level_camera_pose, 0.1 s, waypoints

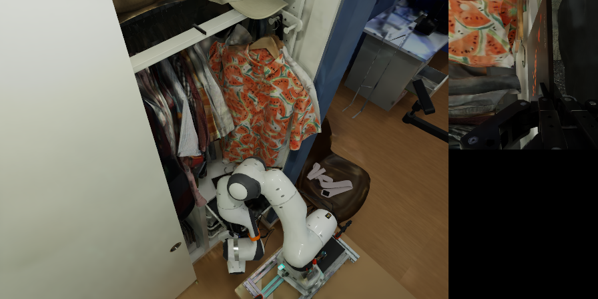R 48 1409 643, -4 9 100, 0 100 -9, 7. Camera 1409, 0 81 58, 100 0 0
R512852411496509600500600491007

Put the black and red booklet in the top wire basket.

R523851403523508597496600492000
